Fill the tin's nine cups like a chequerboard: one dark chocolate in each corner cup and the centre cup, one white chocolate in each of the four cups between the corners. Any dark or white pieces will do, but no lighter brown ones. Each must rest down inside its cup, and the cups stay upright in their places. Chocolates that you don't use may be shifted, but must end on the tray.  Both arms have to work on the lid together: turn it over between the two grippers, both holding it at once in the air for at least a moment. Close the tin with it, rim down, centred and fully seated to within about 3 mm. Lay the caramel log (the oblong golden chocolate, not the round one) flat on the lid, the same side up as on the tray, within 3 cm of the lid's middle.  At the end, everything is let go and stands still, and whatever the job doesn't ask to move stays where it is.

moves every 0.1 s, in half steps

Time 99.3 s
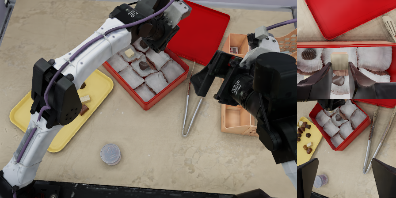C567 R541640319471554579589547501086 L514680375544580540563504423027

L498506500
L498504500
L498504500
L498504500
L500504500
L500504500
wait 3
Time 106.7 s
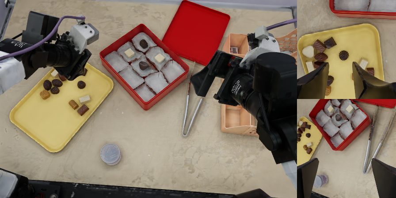C567 R541640319471554579589547501086 L448675352537581545568510427041

L470558485502510498500
L487560493500508498500
L500552502502508496500
L507550505500508496500
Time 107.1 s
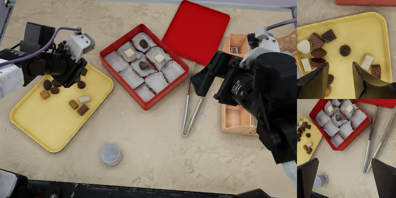C567 R541640319471554579589547501086 L445683350536582544566510426041

L508554501496506496500
L506548497496506496500
L504540498496504496500
L504536498496504496500
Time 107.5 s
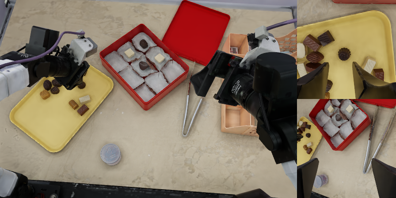C567 R541640319471554579589547501086 L445688351536583542566509425041

L504536498494504497500
L504536496492504499500
L503536494492504499500
L504528496494504497500
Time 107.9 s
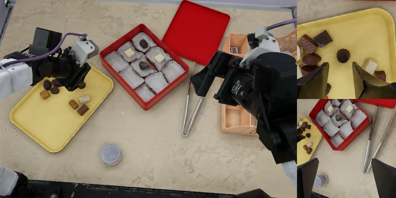C567 R541640319471554579589547501086 L445692351535585539566507425041

L504520498496504496500
L504512500
L504508500
L504508500
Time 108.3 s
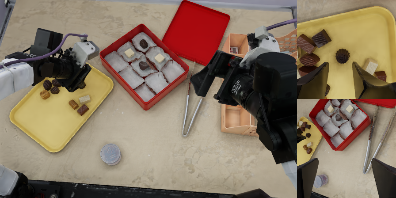C567 R541640319471554579589547501086 L445693350535585538566506425041

L504508500
L504508500
L504506500
L502504498
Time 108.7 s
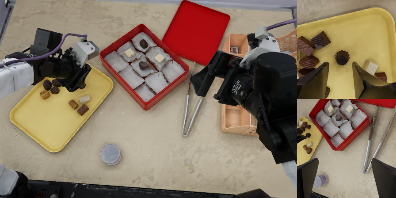C567 R541640319471554579589547501086 L446693351537585538565505424041

L502502498
L500502496
L498504496
L498504496
L498504496
L498504496
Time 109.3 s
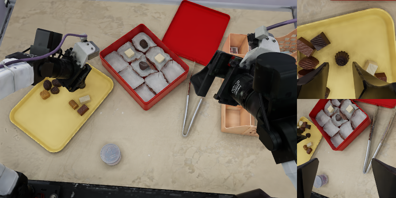C567 R541640319471554579589547501086 L446694351538585537564505424041

L498502496
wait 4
L500508500498500502500
L500516500496500502500
L500522502494500503500
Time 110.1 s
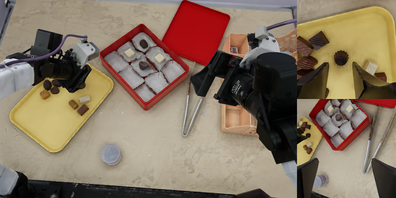C567 R541640319471554579589547501086 L446695350538585536564504424041

L500524502494500503500
L502514504
L503508508498500502500
L503508510
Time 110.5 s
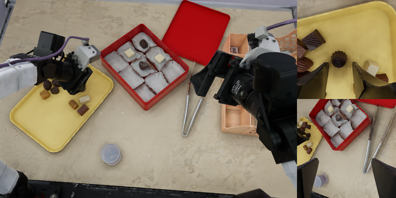C567 R541640319471554579589547501086 L445698349537587533564502423041

L503510510498500502500
L503506512
L503498512
L503496514
